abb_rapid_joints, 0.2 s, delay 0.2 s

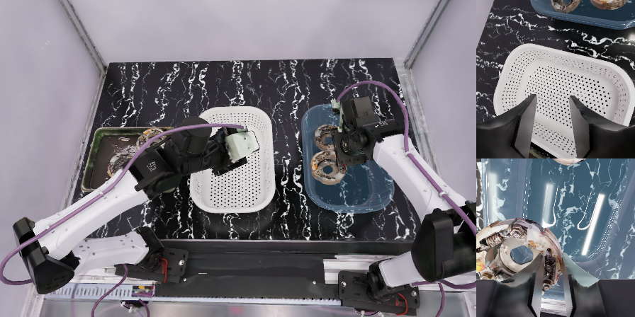R joints 21 87 69 -48 2 3, 304 -192 141, 40 11 -91, 29 -96 1, 21. L joints -44 58 56 -28 4 27, 239 86 263, 58 -64 -49, -81 -45 -37, 40. Camera -161 -2 973, 47 10 -88, 13 -99 -4
T_ROB_R: MoveAbsJ [20.7,86.7,68.5,-47.7,1.9,3.5], vmax, fine, tool0;
T_ROB_R: g_MoveTo 20.6;
T_ROB_L: MoveAbsJ [-44.0,58.3,56.5,-28.0,3.5,27.4], vmax, fine, tool0;
T_ROB_L: g_MoveTo 40.1;

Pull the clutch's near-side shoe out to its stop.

T_ROB_R: MoveAbsJ [28.5,93.0,85.8,-54.1,-0.9,1.0], vmax, fine, tool0;
T_ROB_R: g_MoveTo 0.0;
T_ROB_L: g_MoveTo 40.9;
